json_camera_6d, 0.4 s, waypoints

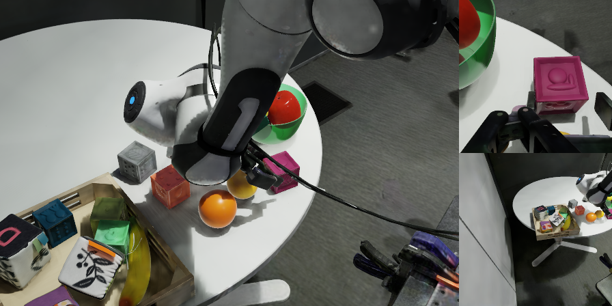R 79 33 1108, 66 32 68, 40 62 -68, 66. Camera 824, 0 -74 -68
{"arm": {"position": [0.079, 0.033, 1.108], "rotation": [0.635, -0.719, -0.283, 0.398, 0.618, -0.678], "gripper": 0.066}}

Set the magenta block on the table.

{"arm": {"position": [0.080, 0.032, 1.108], "rotation": [0.634, -0.720, -0.281, 0.403, 0.618, -0.675], "gripper": 0.067}}
